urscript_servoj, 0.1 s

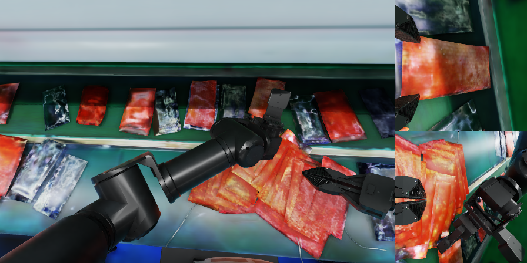R joints 24 -88 37 -114 -37 -25 10, 255 -210 117, 39 75 -54, 89 -46 0, 0. L joints -31 0 -62 -70 57 28 48, 477 -131 11, 65 -19 -74, -28 -96 0, 78. Camera 153 53 645, 38 8 -92, 6 -100 -6
servoj([0.4238, -1.5361, 0.6421, -1.9899, -0.6464, -0.4287, 0.1688]) # right
rq_move(255) # right
servoj([-0.5416, 0.0064, -1.0759, -1.2274, 1.0026, 0.4961, 0.8438]) # left
rq_move(39) # left

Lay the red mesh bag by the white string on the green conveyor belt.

servoj([-0.5491, -0.0027, -1.0949, -1.1960, 0.9977, 0.4718, 0.8297]) # left
rq_move(150) # left
